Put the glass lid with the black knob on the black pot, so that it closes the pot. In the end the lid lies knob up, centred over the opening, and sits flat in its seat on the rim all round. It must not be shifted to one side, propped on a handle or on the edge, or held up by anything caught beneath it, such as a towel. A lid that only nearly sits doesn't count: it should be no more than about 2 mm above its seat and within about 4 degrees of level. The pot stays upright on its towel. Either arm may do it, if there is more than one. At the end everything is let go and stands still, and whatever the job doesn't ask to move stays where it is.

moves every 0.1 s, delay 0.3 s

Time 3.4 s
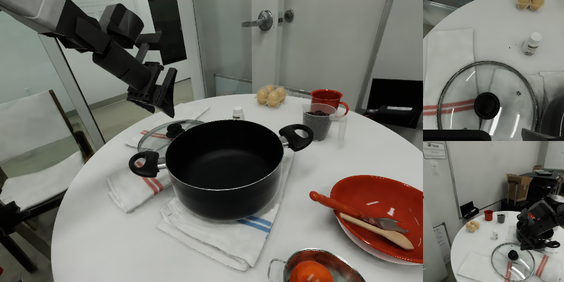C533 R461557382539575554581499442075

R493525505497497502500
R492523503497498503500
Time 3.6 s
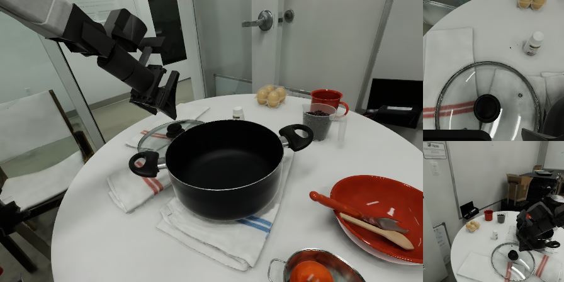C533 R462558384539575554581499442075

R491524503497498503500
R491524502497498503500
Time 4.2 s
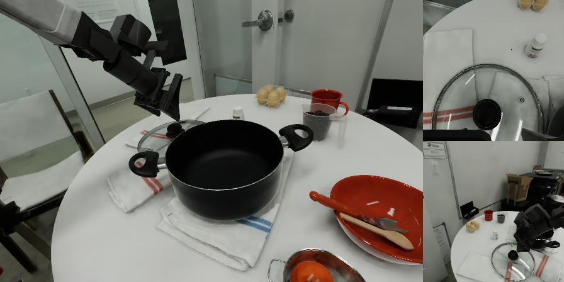C533 R463561386539574554582499442075

R490518500497498503500
R490519499497498503500
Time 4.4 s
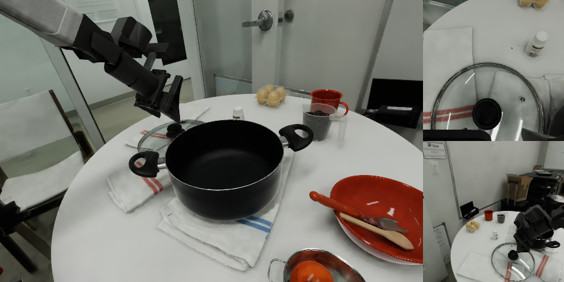C533 R463562386539575554582499442075

R489518498497498503500
R492513498498498502500
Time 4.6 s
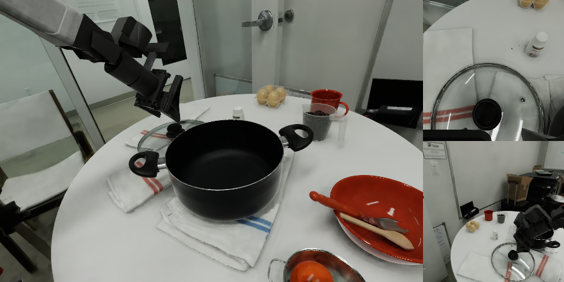C533 R463562386539575554582499442075

R496506498
R498502498
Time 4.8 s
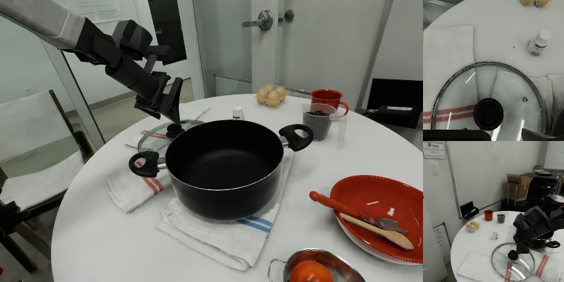C533 R462564386538575554582499443075

R499501497
R500502497
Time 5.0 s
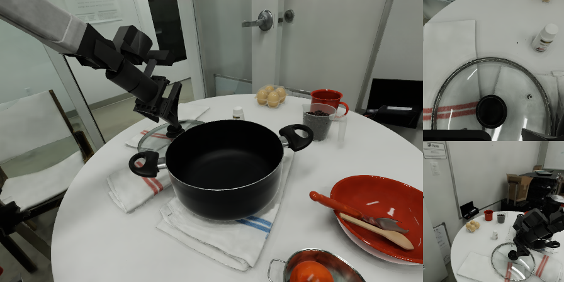C533 R461566386537576553583500444075

R500502497
R500502497
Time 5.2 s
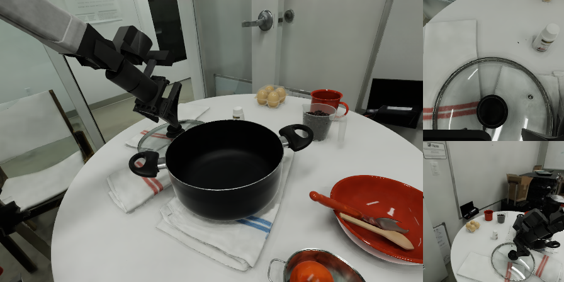C533 R461566386536576554583500444075

R500502497
R500502497
R500501498
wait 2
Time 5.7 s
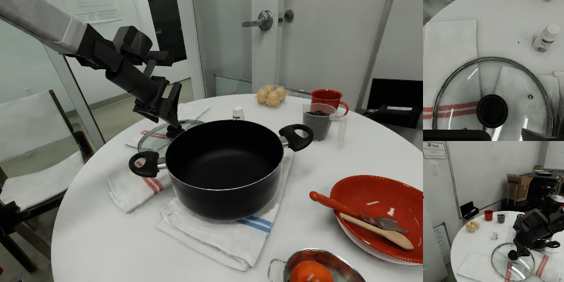C533 R461566386536577553583500444075

hold
R504506506
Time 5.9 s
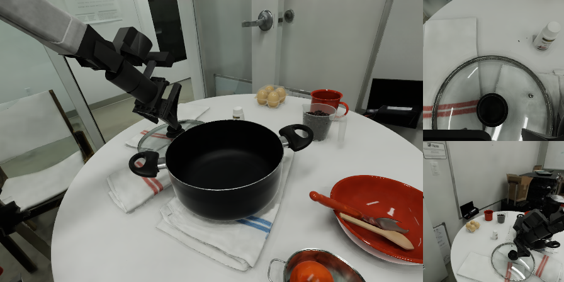C533 R460566386536577553583500444075

R506511512
R507511514
R507510515
R508504517
R509500518
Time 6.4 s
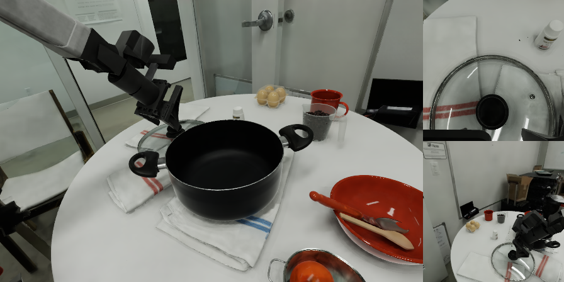C533 R461569387535577553583500444075

R507499516
R505499513
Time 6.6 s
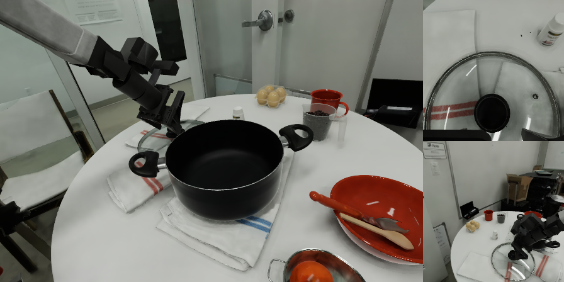C533 R461572387535578552583500444075

R505500512
R505501512
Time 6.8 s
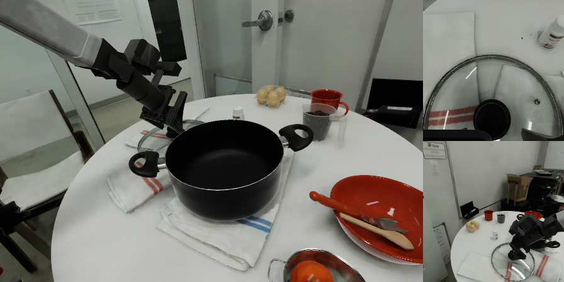C533 R463573389535578552583500444075

R505501513
R504500512
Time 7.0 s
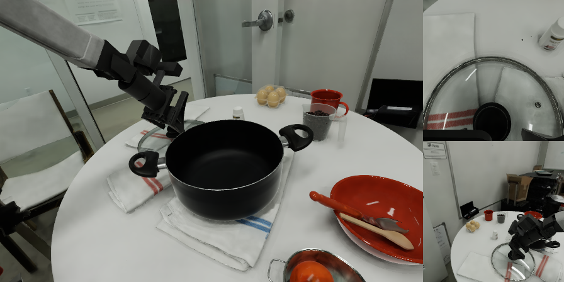C533 R463574390535578552583500444075

R504499511
R503497510
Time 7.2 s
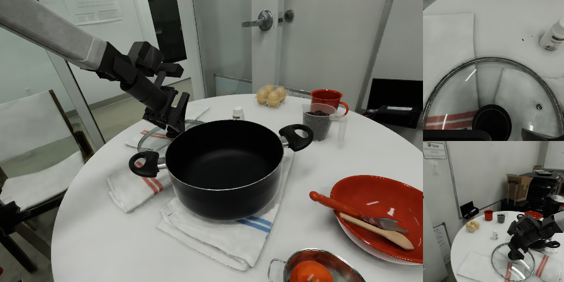C533 R464575391535578552583500444075

R502496509
R502495508
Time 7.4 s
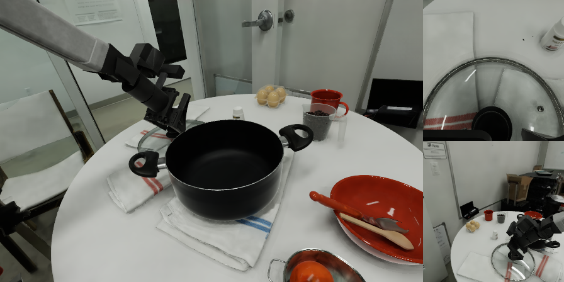C533 R464576391535578552583500444075

R502495508
R501496507
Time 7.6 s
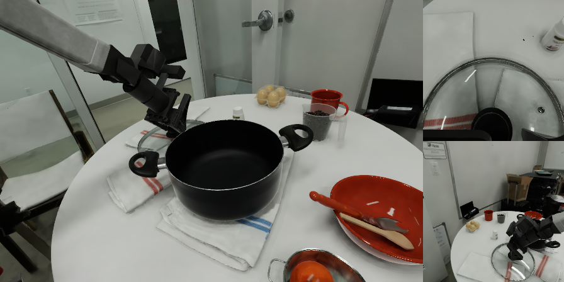C533 R464576391535578552583500444075

R500498505
R499500502
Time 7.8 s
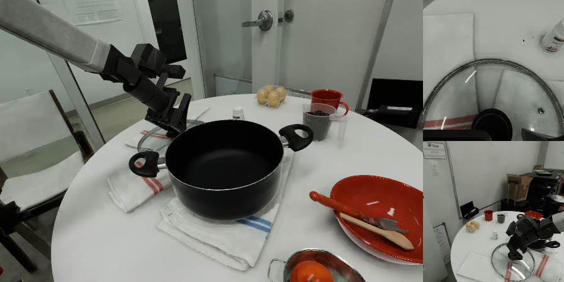C533 R464576392535577553583500444075

hold
hold
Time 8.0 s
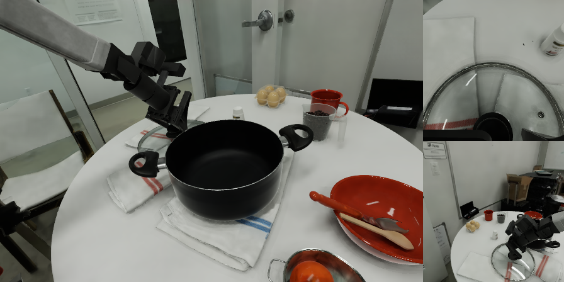C533 R465575393536577553583500445075

hold
hold
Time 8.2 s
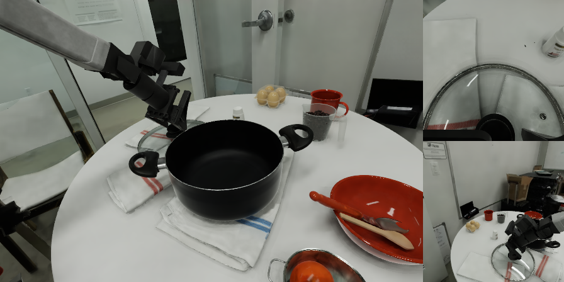C533 R464575394536577554583500445075

hold
R501500500500500500460
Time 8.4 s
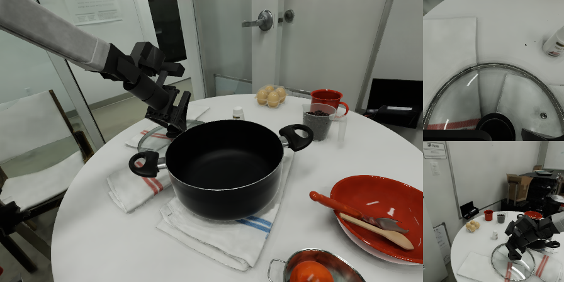C533 R464575394535577553583500445075

R501500500500500500460
R501500500500500500460
R501500499500500500460
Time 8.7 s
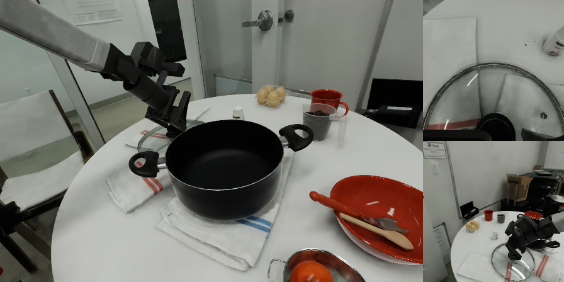C533 R464575394535577553583500445067

R501500499500500500460
R501500499500500500460
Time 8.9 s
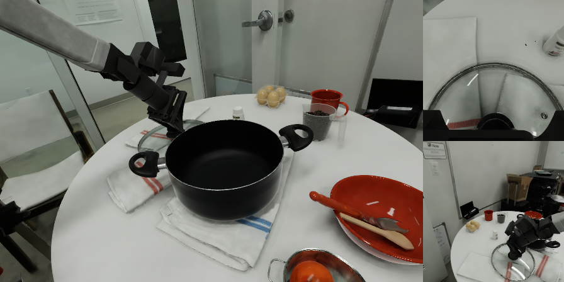C533 R464575394535577553583500445043

R503496505503500498490
R505492511505500497490
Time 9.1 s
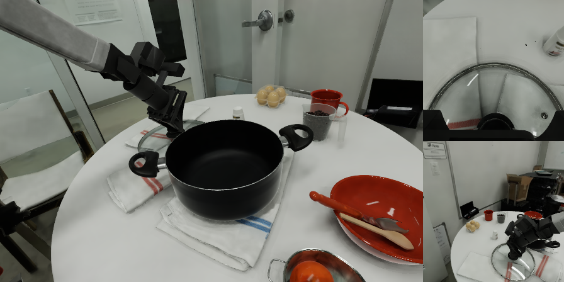C533 R464575394535577553583500445043

R502484514505500497490
R499476516504500497490
R496460518503500498490
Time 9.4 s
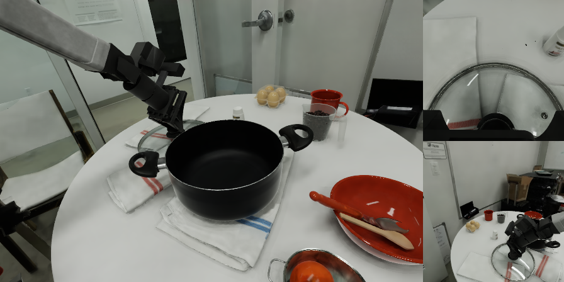C533 R464575394536577554583500445043

R493446521503500499490
R494425522504500498490
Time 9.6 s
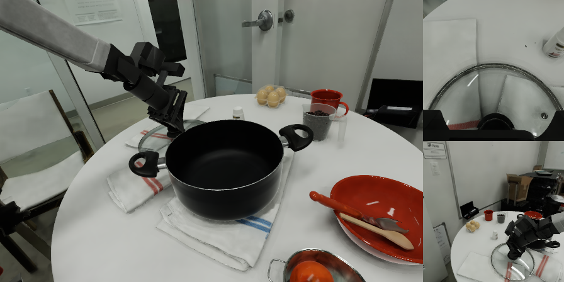C533 R464575394536576554583500445043

R500429523507500496490
R507433525510500493490
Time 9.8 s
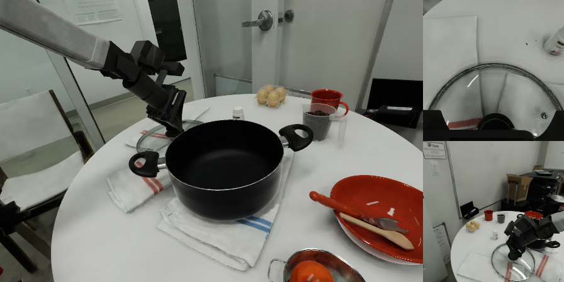C533 R463574394534579551583500445043

R511413525511500492490
R512414523511501492490
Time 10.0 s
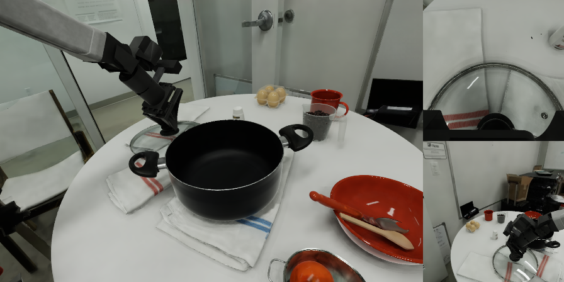C533 R459573393531583547584500445043

R514418526513501491490
R515423527514501490490
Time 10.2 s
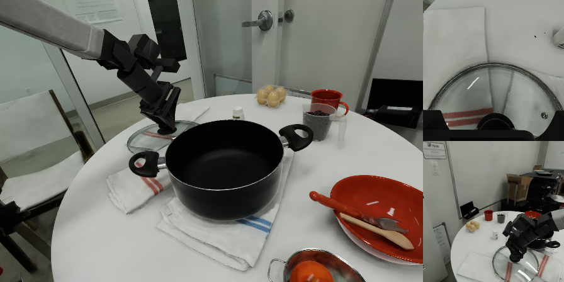C533 R458572394530584546584500445043

R513426525514500491490
R512428523513500491490
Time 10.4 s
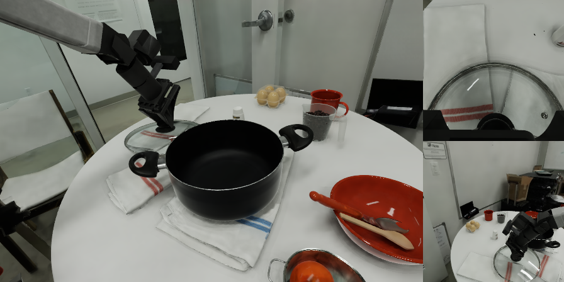C533 R458569393529585545584500445043

R512429523513500491490
R512431522512500492490
